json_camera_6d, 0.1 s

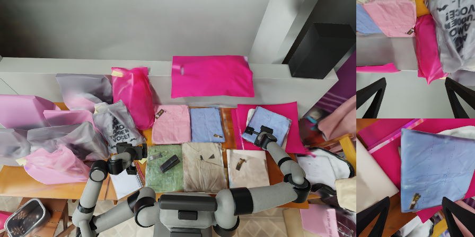R 507 118 1209, 21 15 97, 41 -91 5, 78. L -203 123 945, 7 -32 94, -100 -2 6, 89. Camera 1246, -1 -53 -85
{"right": {"position": [0.507, 0.118, 1.209], "rotation": [-0.887, -0.389, 0.251, 0.414, -0.909, 0.054], "gripper": 0.078}, "left": {"position": [-0.203, 0.123, 0.945], "rotation": [0.003, 0.946, 0.324, -0.998, -0.018, 0.063], "gripper": 0.089}}

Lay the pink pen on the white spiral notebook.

{"right": {"position": [0.507, 0.118, 1.209], "rotation": [-0.887, -0.389, 0.251, 0.414, -0.909, 0.054], "gripper": 0.080}, "left": {"position": [-0.205, 0.113, 0.950], "rotation": [0.036, 0.947, 0.319, -0.996, 0.008, 0.088], "gripper": 0.089}}
